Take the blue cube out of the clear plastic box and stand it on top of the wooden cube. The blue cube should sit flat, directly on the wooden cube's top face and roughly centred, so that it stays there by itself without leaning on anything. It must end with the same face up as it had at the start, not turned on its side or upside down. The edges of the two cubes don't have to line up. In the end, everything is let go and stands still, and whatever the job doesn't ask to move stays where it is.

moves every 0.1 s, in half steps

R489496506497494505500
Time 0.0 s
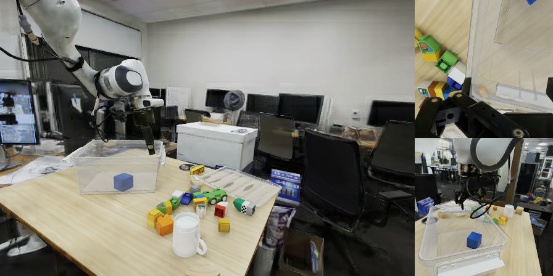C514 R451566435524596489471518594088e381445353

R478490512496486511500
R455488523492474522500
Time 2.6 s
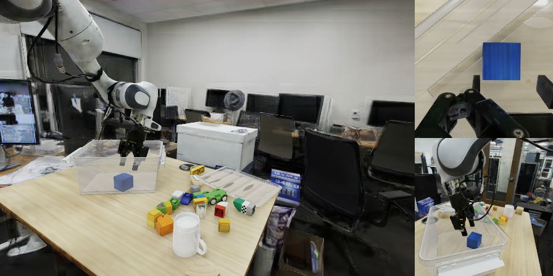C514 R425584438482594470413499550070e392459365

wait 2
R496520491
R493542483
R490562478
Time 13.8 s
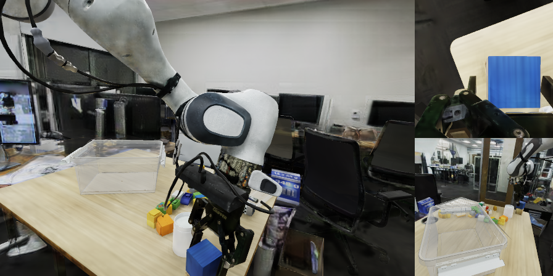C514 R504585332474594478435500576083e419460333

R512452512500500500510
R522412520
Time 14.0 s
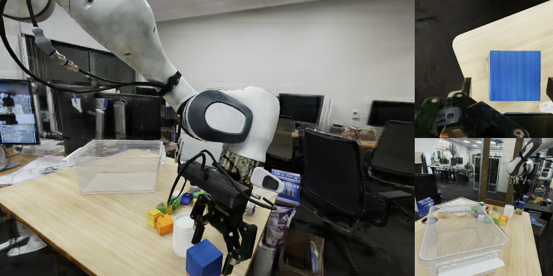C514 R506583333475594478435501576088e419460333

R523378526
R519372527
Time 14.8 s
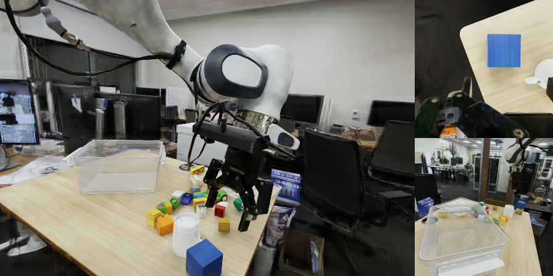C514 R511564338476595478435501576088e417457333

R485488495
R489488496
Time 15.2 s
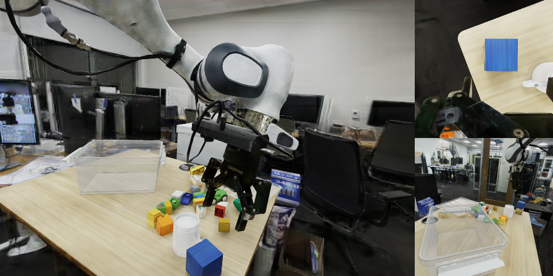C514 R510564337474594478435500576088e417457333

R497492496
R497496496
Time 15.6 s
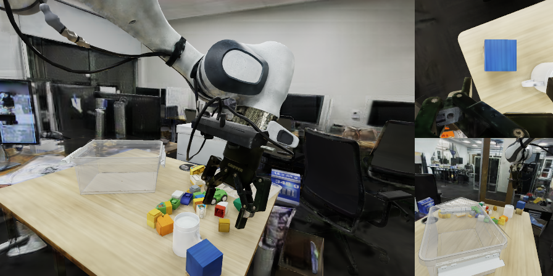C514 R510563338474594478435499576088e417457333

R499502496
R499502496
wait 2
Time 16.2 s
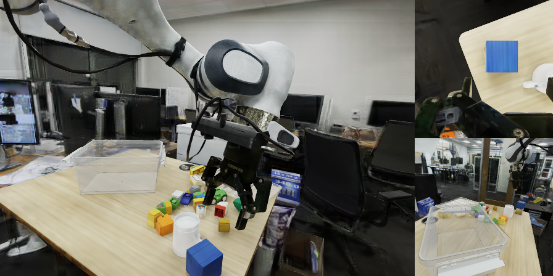C514 R510563337474594478435500576088e417457333

hold
hold
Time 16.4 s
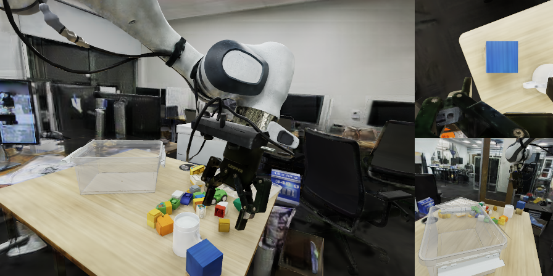C514 R510563337473594478435500576088e417457333

hold
hold
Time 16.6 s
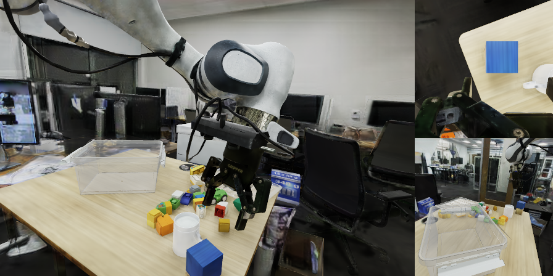C514 R510563337473594478435500576088e417457333

hold
hold
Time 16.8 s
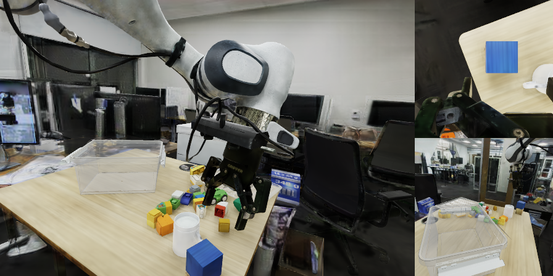C514 R510563337473594478435500576088e417457333

hold
hold
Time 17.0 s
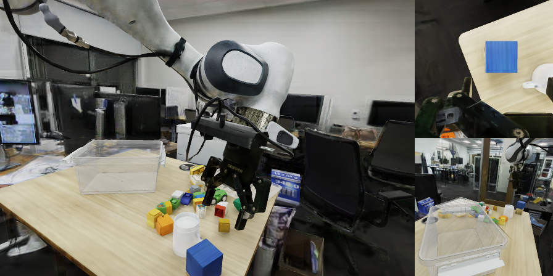C514 R510563337473594478435500576088e417457333

hold
hold
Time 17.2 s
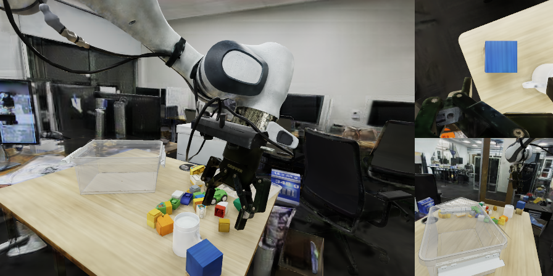C514 R510563337473594478435500576088e417457333

done
